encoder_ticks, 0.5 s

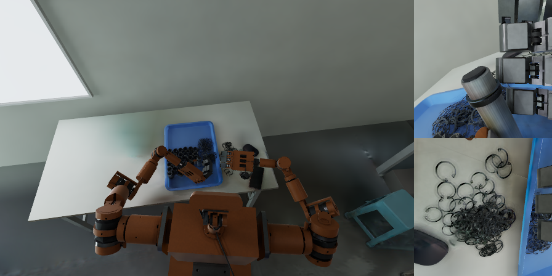R joints 139 -64 -127 -76 -64 -61 86, 481 -143 100, 25 -26 -93, -84 -54 -7, 86, tips -130 -42 140, -190 -138 127, -167 -169 125, -141 -194 112. L joints -127 -76 -57 54 -86 -90 6, 540 106 66, 98 -18 -11, -15 -97 20, 25, tips -135 63 126, -131 103 123, -96 118 121, -72 142 109. Camera -166 12 1399, 56 4 -83, 6 -100 0
3624,1319,599,1188,1319,1350,3027,86,-130,-42,140,-190,-138,127,-167,-169,125,-141,-194,112,598,1180,1400,2659,1074,1027,2114,25,-135,63,126,-131,103,123,-96,118,121,-72,142,109

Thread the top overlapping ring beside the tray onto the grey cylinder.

3624,1330,598,1195,1328,1330,3008,86,-130,-43,140,-191,-139,127,-167,-169,125,-141,-194,112,598,1180,1400,2659,1074,1027,2114,24,-134,62,126,-131,103,124,-96,118,121,-72,142,109
